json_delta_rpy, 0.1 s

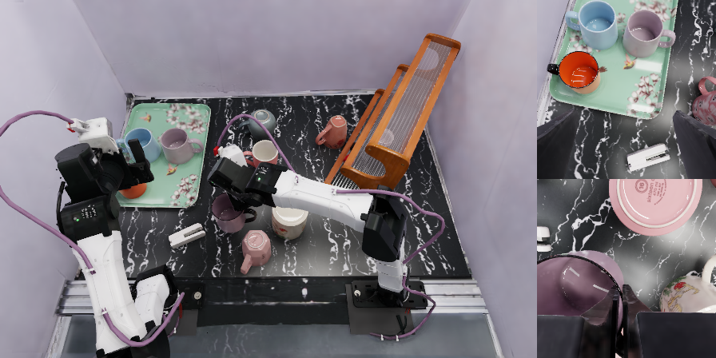R 227 102 152, 51 29 -81, 49 -87 -1, 5. L 238 358 306, 88 12 -46, 17 -98 8, 88. Camera -179 20 953, 50 1 -86, 0 -100 -1

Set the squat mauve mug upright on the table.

{"right": {"position": {"x": -0.1, "y": -0.3, "z": -0.9}, "grip": 0.00}, "left": {"rotation": {"roll": 0.1, "pitch": -0.2, "yaw": -0.2}, "grip": 1.00}}
